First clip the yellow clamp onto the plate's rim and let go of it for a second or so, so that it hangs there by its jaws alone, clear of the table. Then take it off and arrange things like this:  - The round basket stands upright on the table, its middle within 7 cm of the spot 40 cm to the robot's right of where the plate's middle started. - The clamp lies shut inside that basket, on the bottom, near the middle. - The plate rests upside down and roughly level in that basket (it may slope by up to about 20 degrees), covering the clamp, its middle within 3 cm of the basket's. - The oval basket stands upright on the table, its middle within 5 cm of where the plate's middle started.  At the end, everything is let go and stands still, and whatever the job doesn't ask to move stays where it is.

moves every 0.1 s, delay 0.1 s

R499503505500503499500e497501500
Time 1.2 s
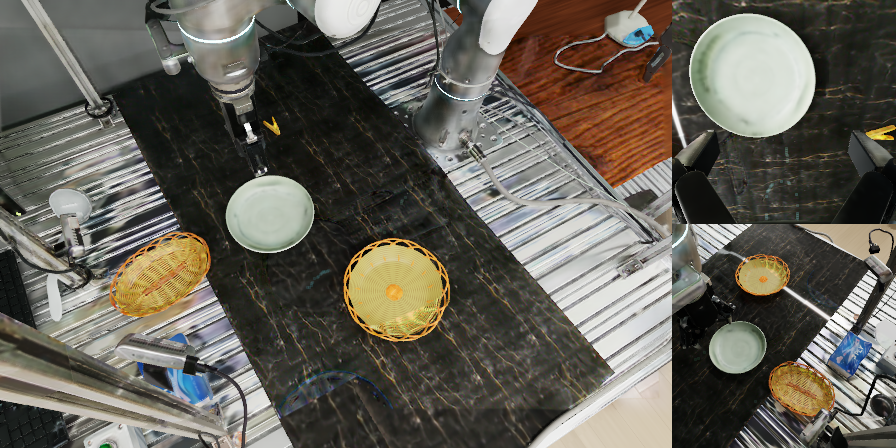C563 R464677377499600501546501411091e557526432

R495512519499512497500e490502499
R491525539498524493500e480504498
R489536559498534490500e470508500
R489544573498543488500e462511505
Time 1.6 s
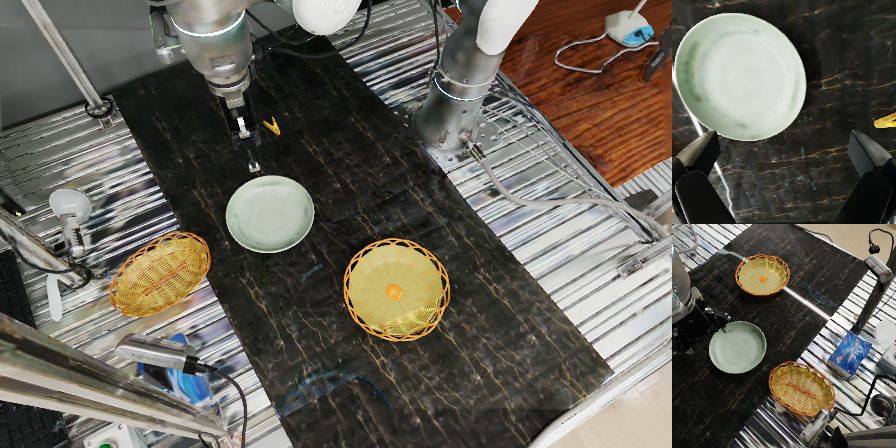C563 R462684389506600497518496402091e551527433

R495548580497548486500e457514513
R501549580496549485500e456516521
R505547577496549486500e458518528
R509543569496546487500e464519532
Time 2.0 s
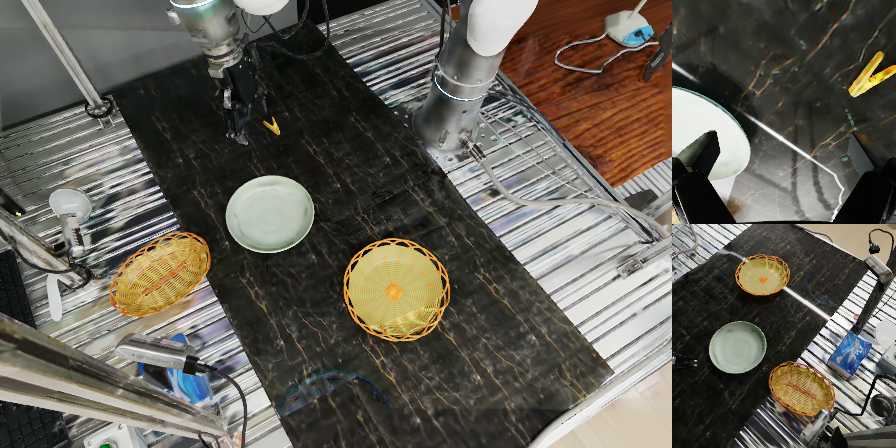C563 R462702418519597483450494413091e537533439

R511537557496539488500e471518533
R510529543496530490500e478515529
R506518525497518494500e487510519
R502508510499507498500e495504508
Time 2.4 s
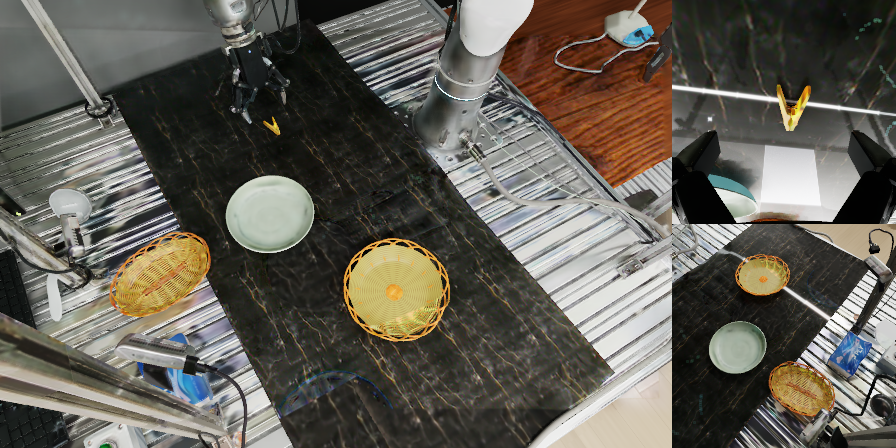C563 R466714436521593470418500443091e528538448

hold
R499500498
hold
hold
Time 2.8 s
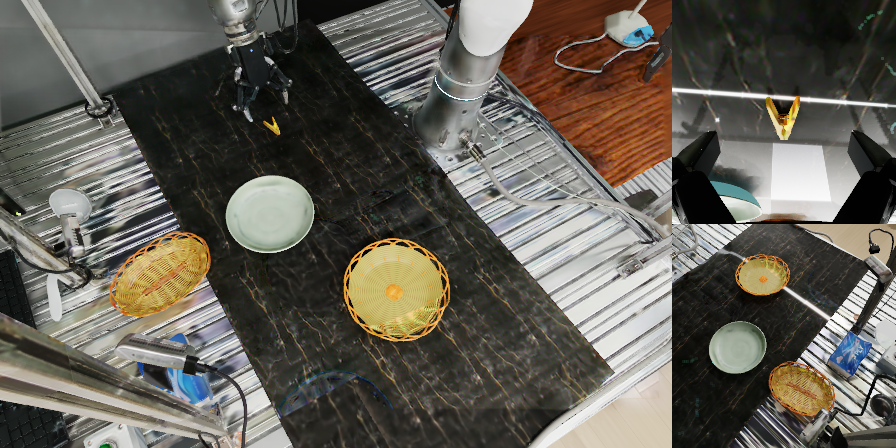C563 R466714436521593469417500444091e527539450

hold
R500506500500499500472
R499512500500499500472
R501513499500499500473
R501510499500500499489
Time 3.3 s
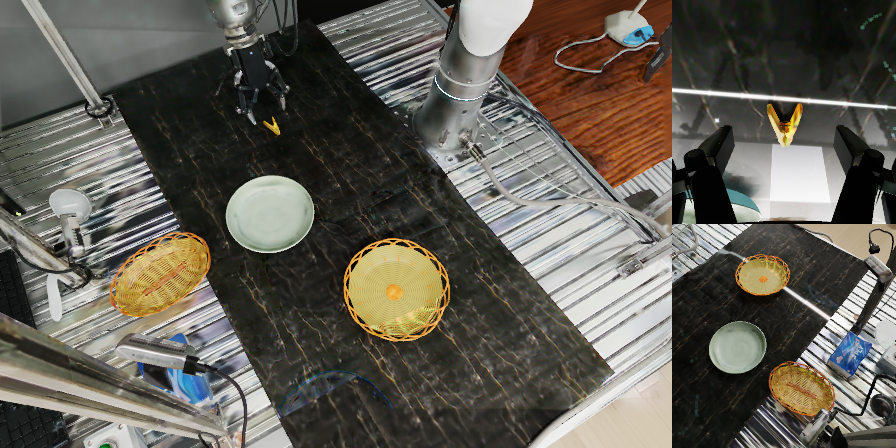C563 R465717437521593469418500443063e525540450

R501508499
R500508499
R500505500500500500460
R500502500500500500460
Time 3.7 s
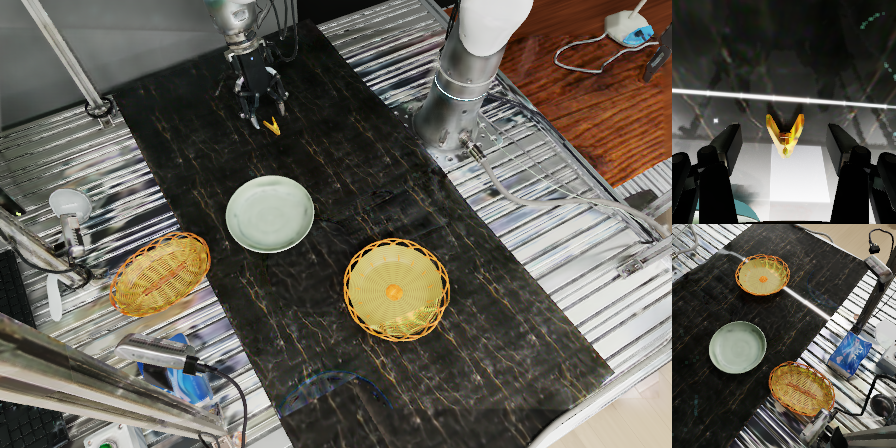C563 R465720436522593469418500443062e523541450

R500501500500500500460
R500501500500500500460
R500501500500500500470
R501500500500500500477
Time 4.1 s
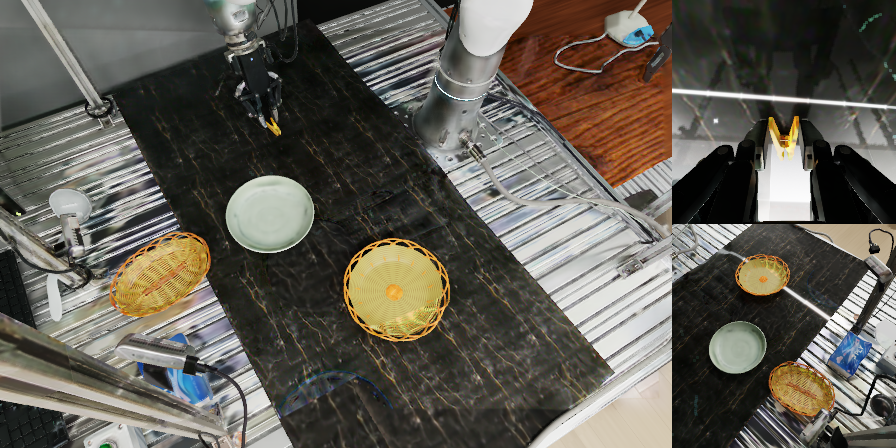C563 R465720436521593469418500443013e523541450

R501500501500500500487
R501501501500500500487
R501501500500500500487
R501500500
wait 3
R501494501
R501488501
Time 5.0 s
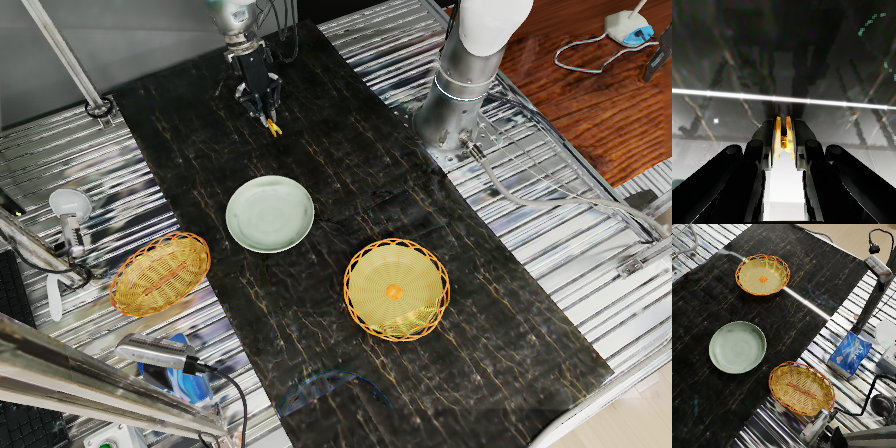C563 R465719436522593469418500443013e523541450

R499488500
R498487501504496500490
R499487501507493500490
R498484498510489500490
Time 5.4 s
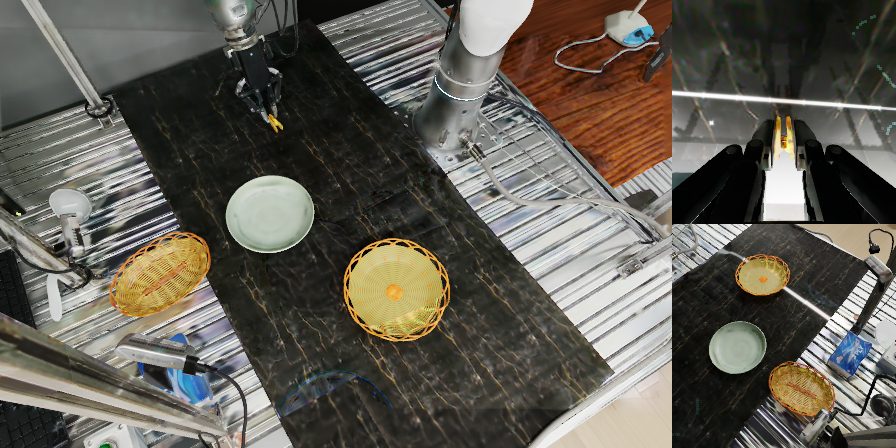C563 R465715437523594475420504440013e526539447

R500484498512488499490
R500483498513487499490
R500483498513486499490
R500483498512486499490
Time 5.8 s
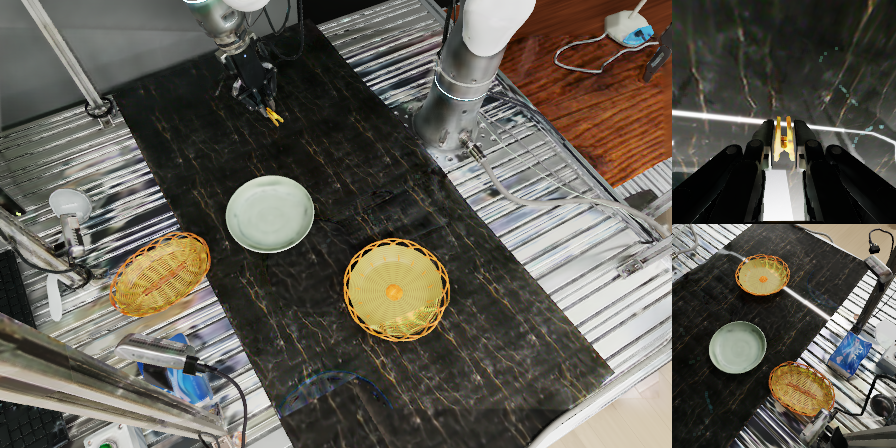C563 R465709438527596497432517429013e530536440

R500484498512487499490
R500484499513487499490
R500484498513487499490
R500487497510489499490
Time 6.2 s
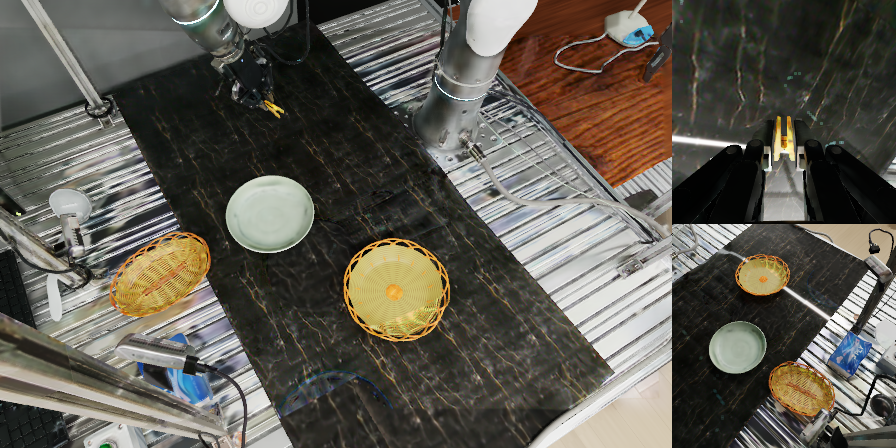C563 R465703438528594519446532422013e532535435

R500489498507492499490
R501494500504496500490
R500497499
hold
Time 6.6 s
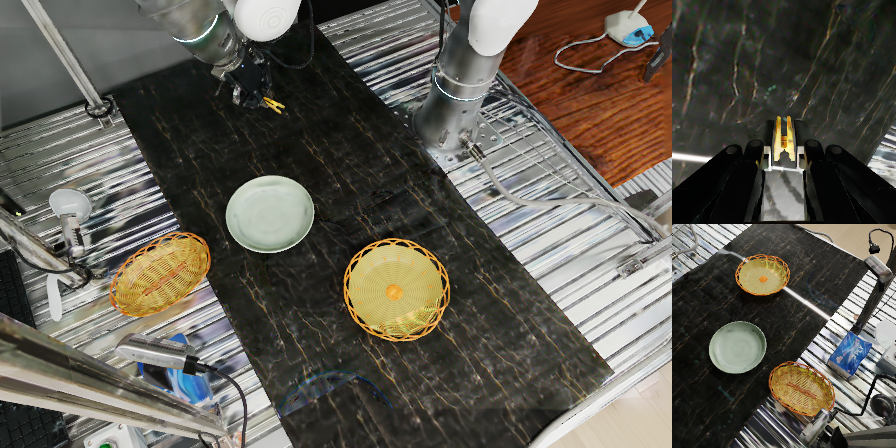C563 R466701438526592527452537421013e533534432

hold
R498499500
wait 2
R498499498e499501498
R496500492502498500490e497502493
R494502484504495501490e495503486
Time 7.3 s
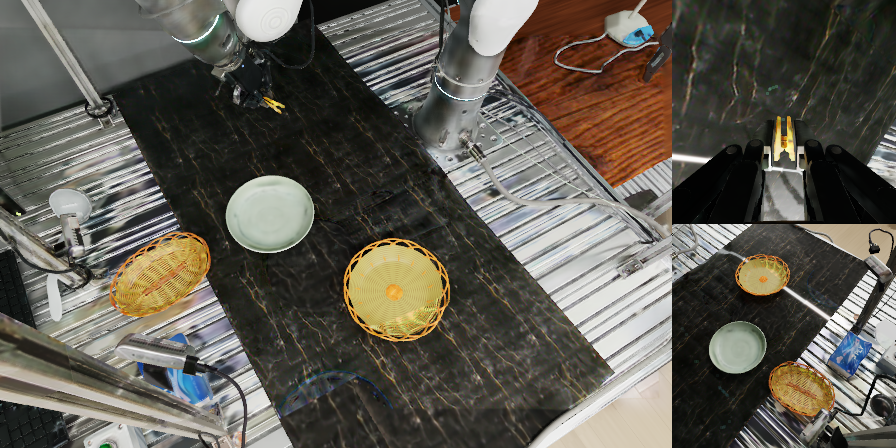C563 R465700437526592529452538421013e533534430

R492504474506492501490e493505479
R491505466507490502490e493506471
R489506459508489503490e494508464
R488505452509487504490e496509457
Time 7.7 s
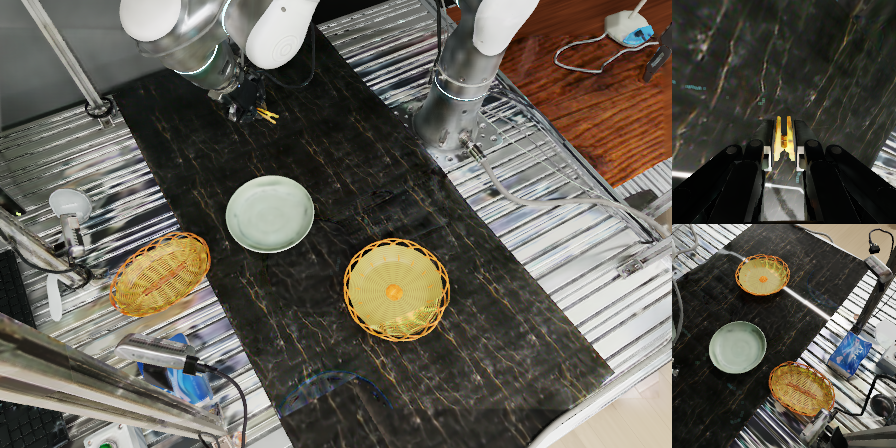C563 R461701425519590540459544420013e532536421

R488505445510485505490e500510452
R490503438511484507490e505511448
R493502432511483509490e512512445
R496501426510482510490e519513444
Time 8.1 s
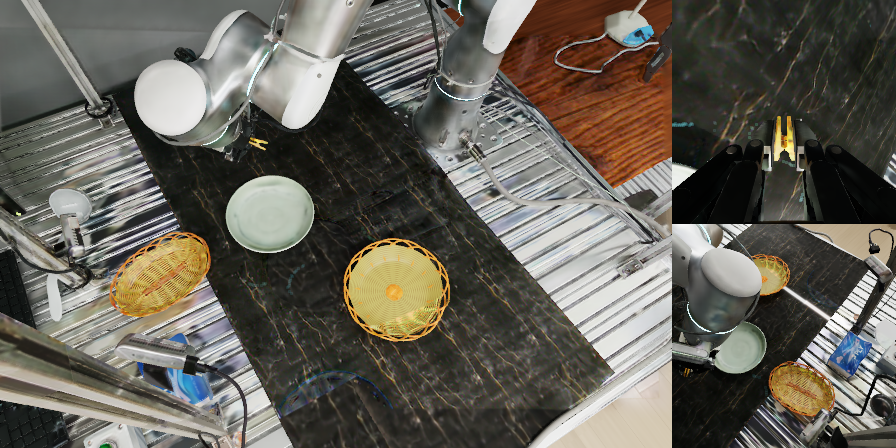C563 R456702402500584554470552420013e534540403

R500500423509481511490e525513445
R503498422508481512490e531514447
R508496421507481512490e536514451
R512495423506482512490e539514456
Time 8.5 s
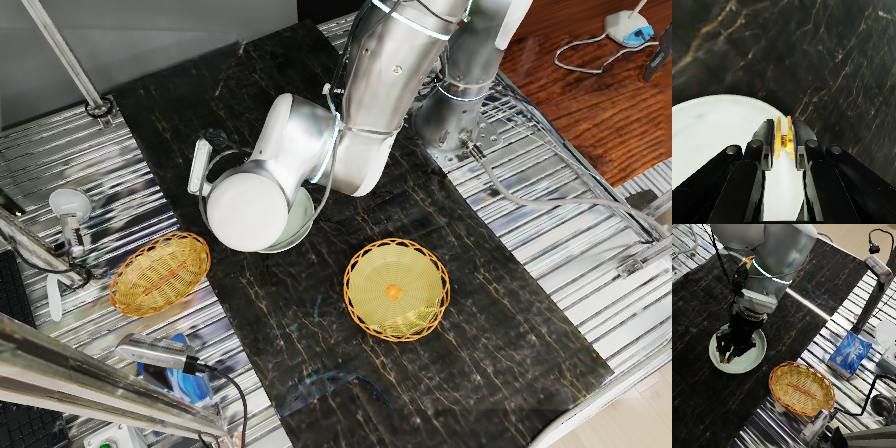C563 R457700372472575559481556420013e545544384

R516494426504484512490e540513462
R518493433503485511490e540512469
R518493442502486510490e537510475
R517494453502489509490e531509481
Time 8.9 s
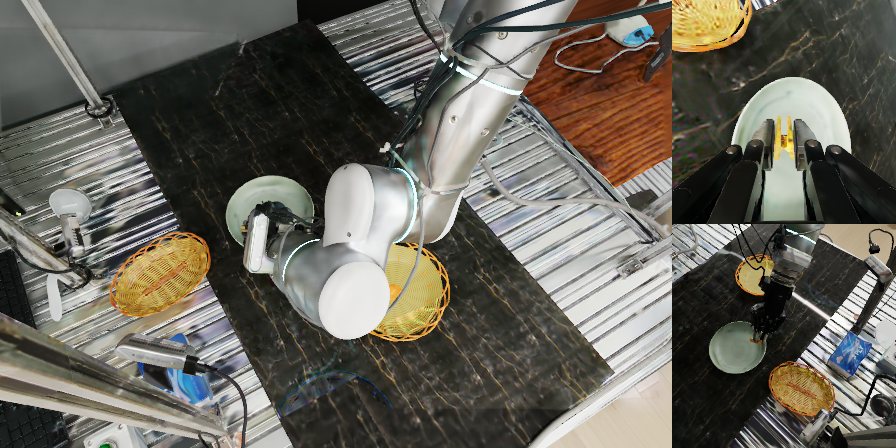C563 R463697345449567554489557418013e559548372

R514496466501492506490e524507486
R509498480501495503490e515505492
R502498493e506502496
hold
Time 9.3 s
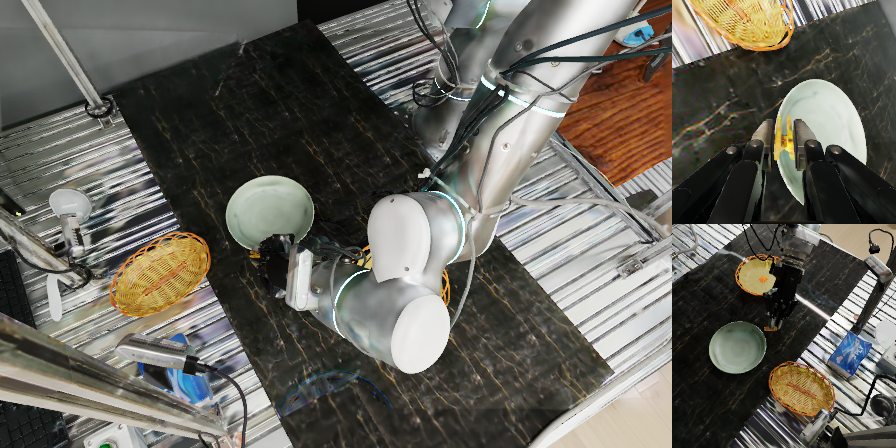C563 R468696335441564550492557418013e566550368

R499500502
hold
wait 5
R499503500500497502490
R499506500500494505490
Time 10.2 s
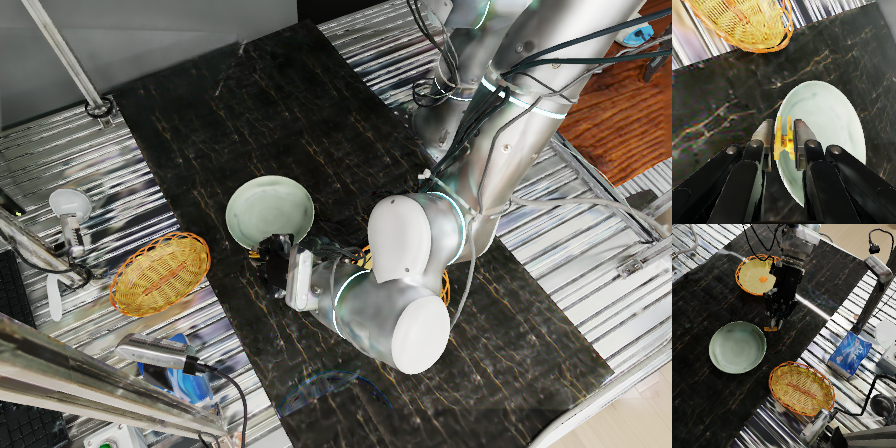C563 R467696335439563549492556418013e567550367

R501510503502491506490
R501511506503490507490
R501512510502493504490
R501512512502497501490
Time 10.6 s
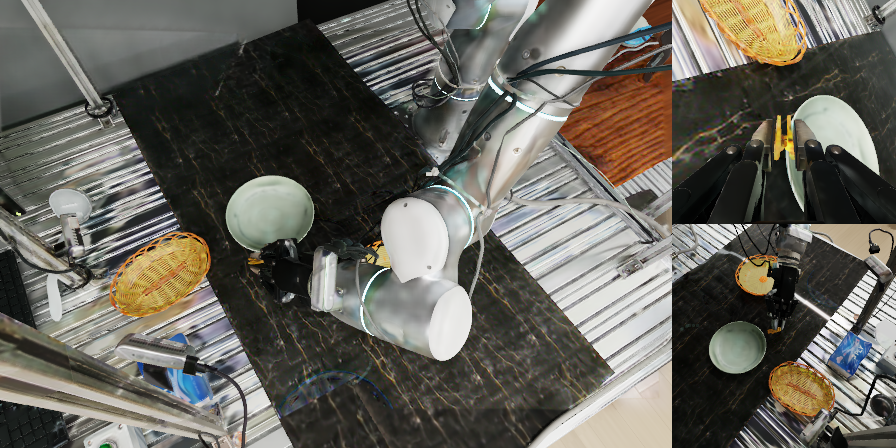C563 R467700334429557541498556417013e570551366

R498509510
R498508504
R500507503
R499506504
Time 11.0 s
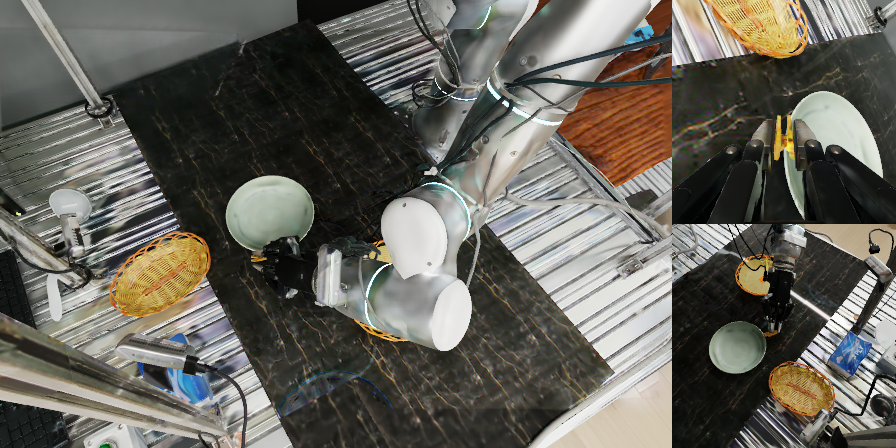C563 R467703336428556541497557418013e570552365

R499506505
R499505505
R499505505
R499505504
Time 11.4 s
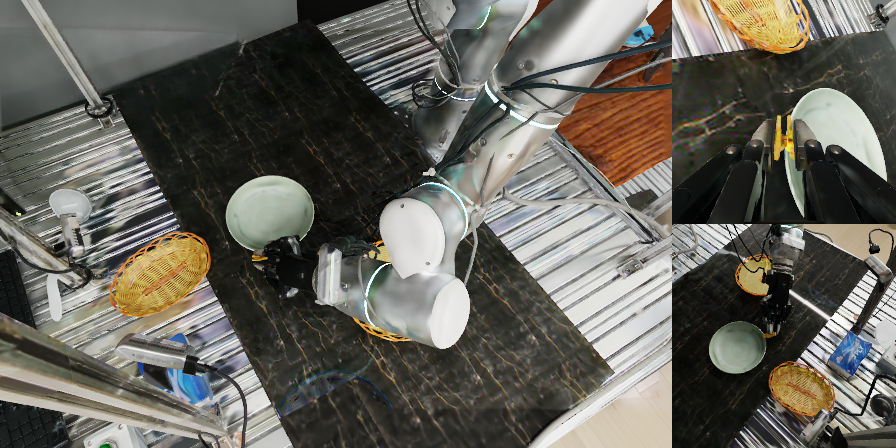C563 R467705337428556541497557418013e570553364

R499503503
R499502503
R499503503
R499503503
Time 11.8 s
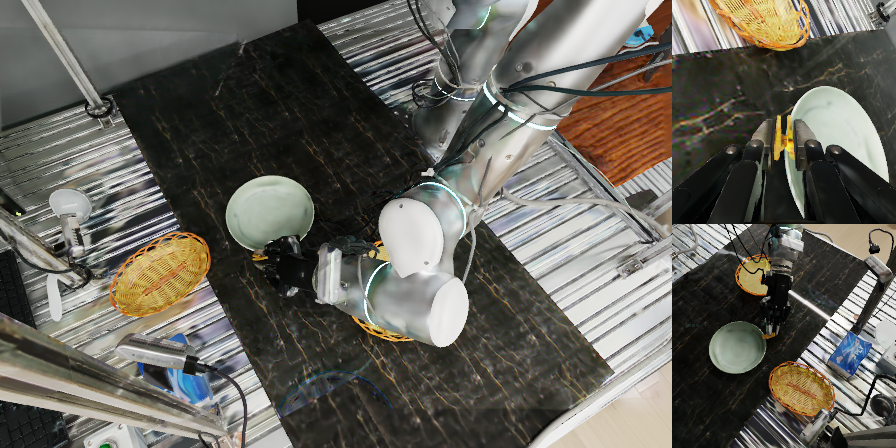C563 R467706338428556541497557418013e570553364

R499503504
R499503502
R499502502
hold
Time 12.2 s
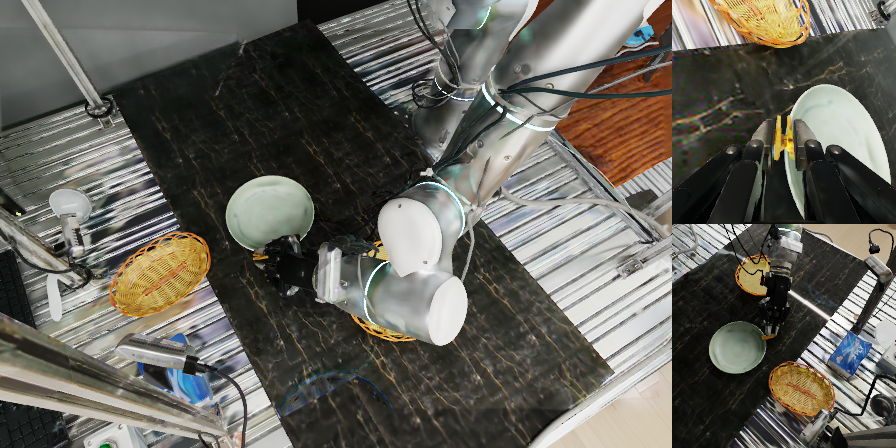C563 R467707339428556541497557418013e570554363

R499500501500499501531
R499500500500499501531
R500501501500500500531
R500500500500500500520
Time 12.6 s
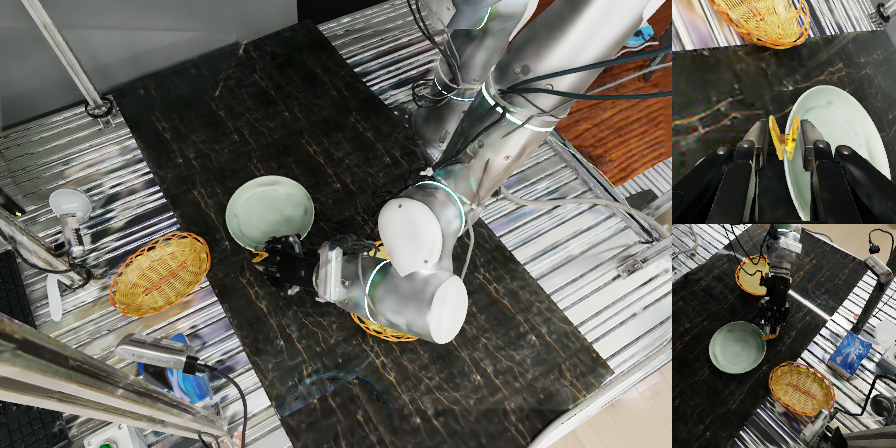C563 R467707339428556541497557418036e570554363

R500500499500500500508
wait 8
R499501501
R499501501
R498502502
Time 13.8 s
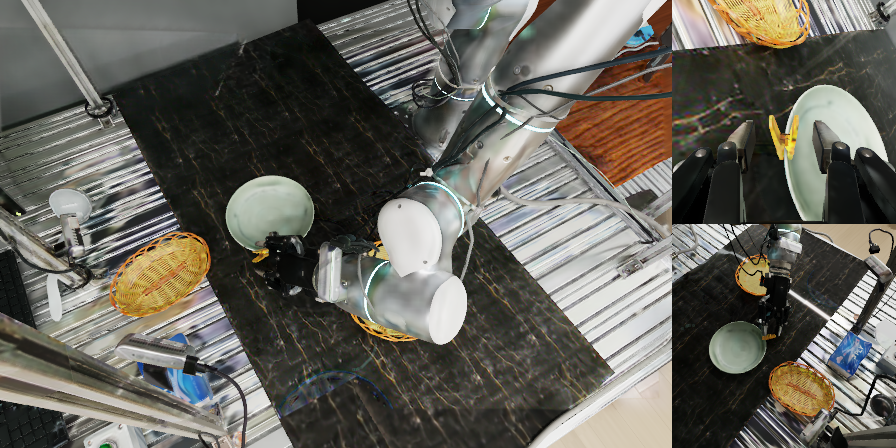C563 R467707339428556541497557418044e570554363

R498502501
R498502502
R498502503
R497503503
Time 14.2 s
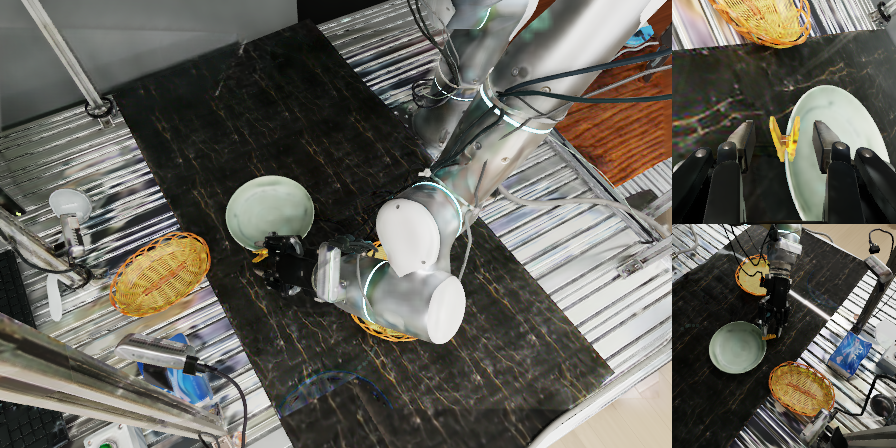C563 R466707339428556541497557418044e570555363

R497503503
R498502503
hold
hold
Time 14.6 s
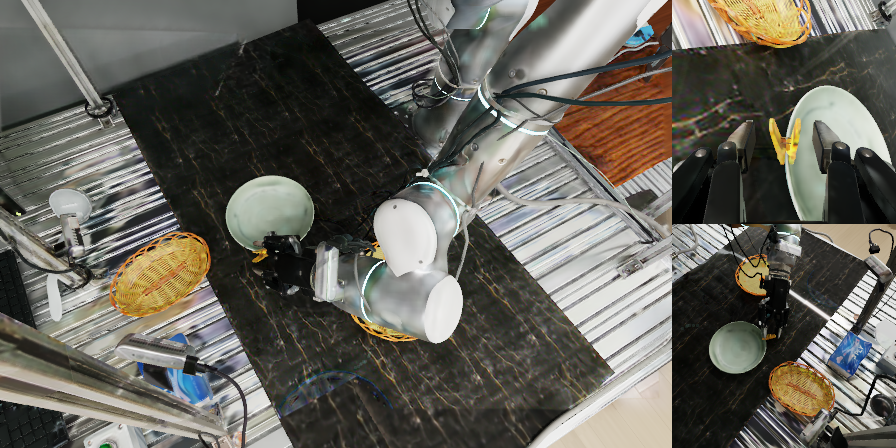C563 R466708340428556541497557418044e570555362

hold
R500500501500500500460
R500500501500500500460
R500500500500500500460
R500500500500500500473
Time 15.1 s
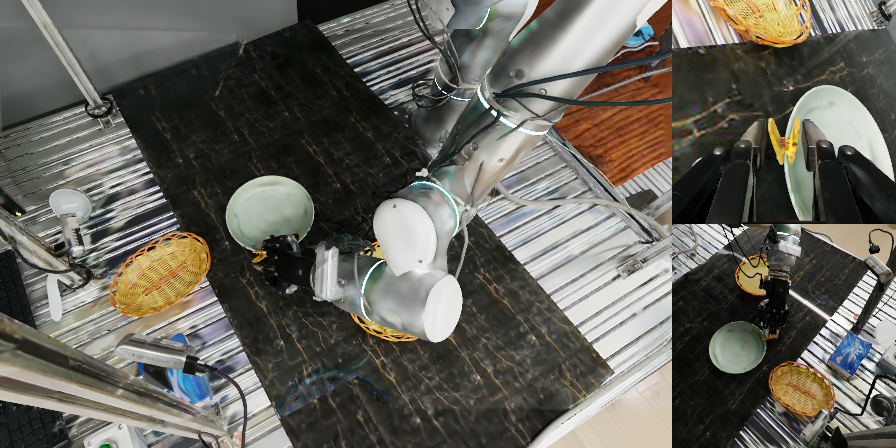C563 R466708340428556541497557418014e570555362

R500499500500500500485
R500499499500500500485
R500500499500500500485
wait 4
R500495497
R500490494
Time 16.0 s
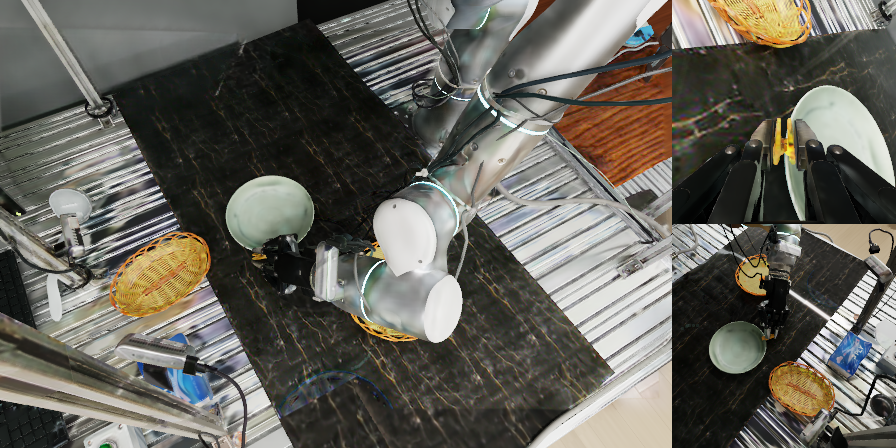C563 R465708340428555542497558418014e570555363

R500490491
R501488490499500499490
R502486493
R501488494499500499490
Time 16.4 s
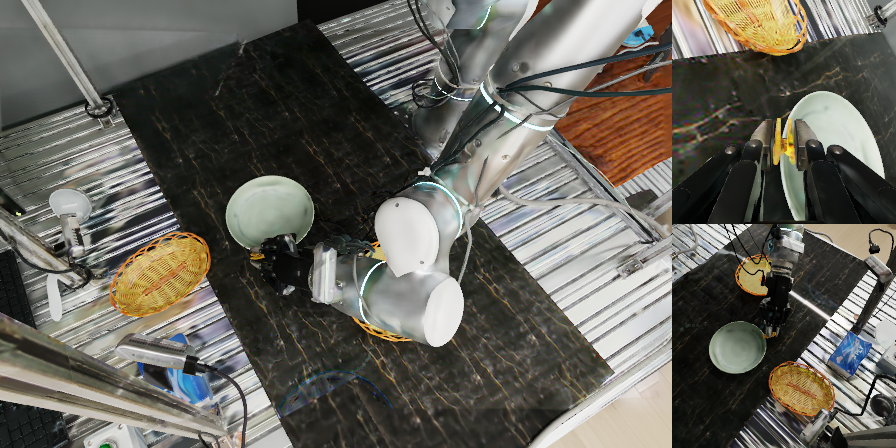C563 R465703338428556542497558419014e569552365

R501490496499500494490
R501489499499501489490
R499487498497503488490
R499488495497503490490
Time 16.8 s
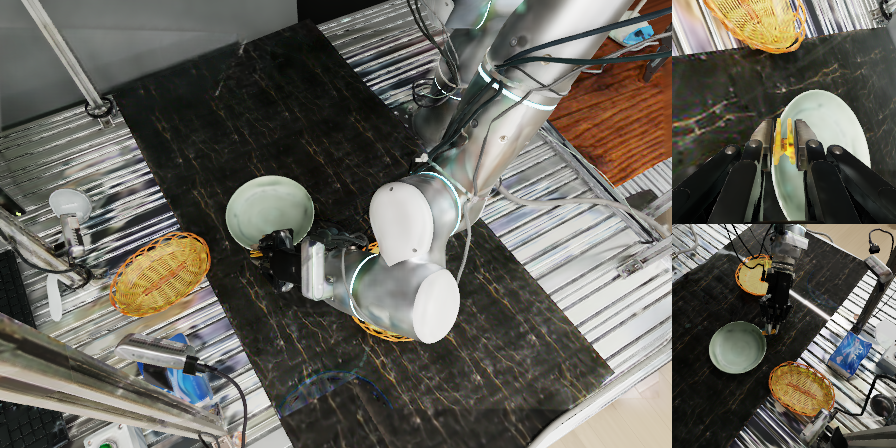C563 R466700339437564543504558419014e567548370

R500493494498501495490
R501497494
R502500497
hold
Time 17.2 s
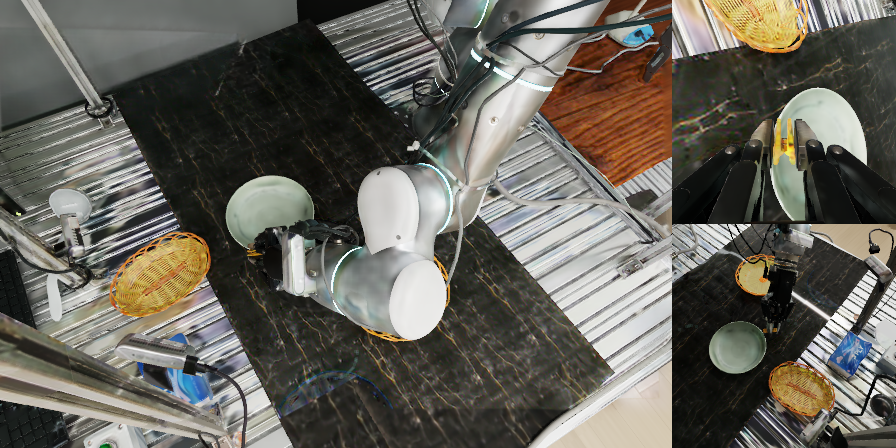C563 R466698337440568543505557418014e564546373

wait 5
R506501499499501498490e499498503
R524502495498502493490e500494508
R547503488496502487490e500488516
R570502477494501482490e501484523
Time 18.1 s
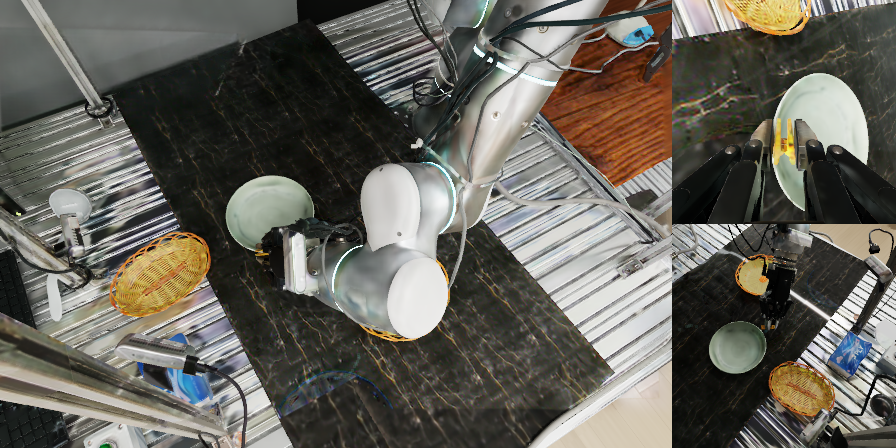C563 R474700337448574543508554417014e564543376

R591499471493499477490e502481529
R604495467492498475490e502480532
R609490467492497475490e502481532
R604486471492495476490e502484530
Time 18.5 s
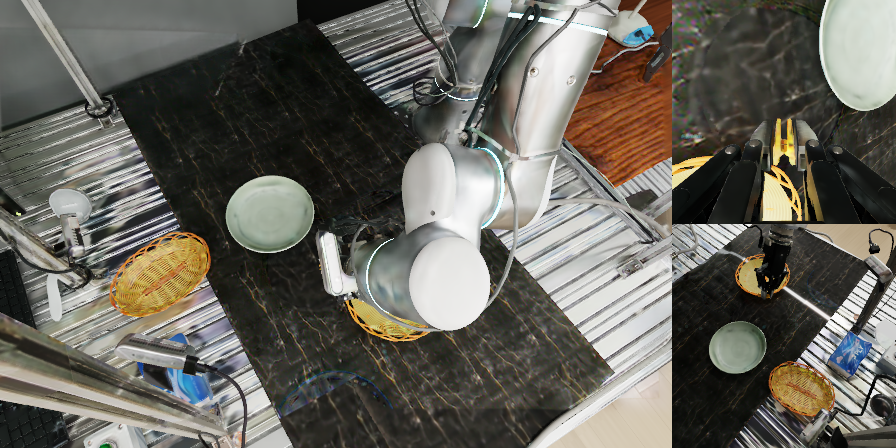C563 R513700329477590536525542413014e564537386

R586484477493495481490e502487525
R554487486496497488490e501492516
R523493493498498495490e500497507
R505498498
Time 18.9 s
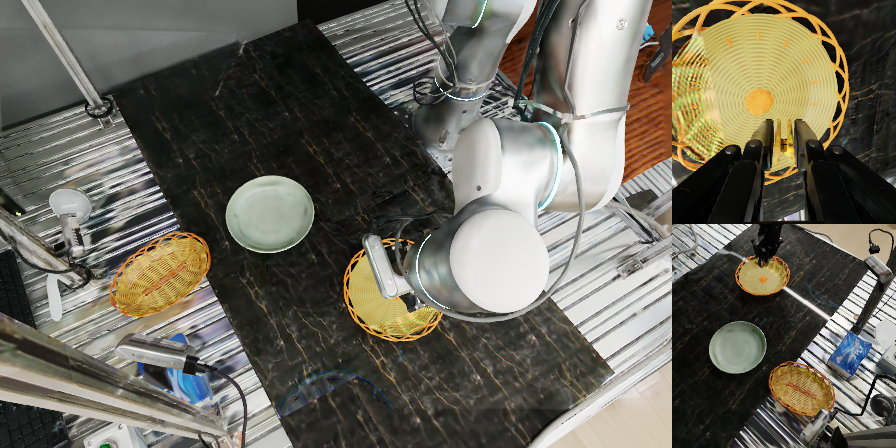C563 R536696323492595530536530412014e565534393

hold
hold
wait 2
R500504500498499497490
R501509500496499493490
